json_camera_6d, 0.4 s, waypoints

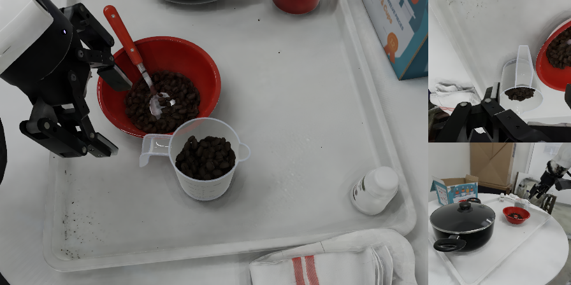R -103 -26 471, 39 45 80, 10 -89 45, 76. Camera 551, 1 -45 -89
{"arm": {"position": [-0.103, -0.026, 0.471], "rotation": [-0.914, 0.096, 0.394, 0.100, -0.888, 0.449], "gripper": 0.076}}

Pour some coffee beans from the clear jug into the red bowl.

{"arm": {"position": [-0.086, -0.005, 0.506], "rotation": [-0.917, 0.095, 0.387, 0.099, -0.886, 0.452], "gripper": 0.062}}
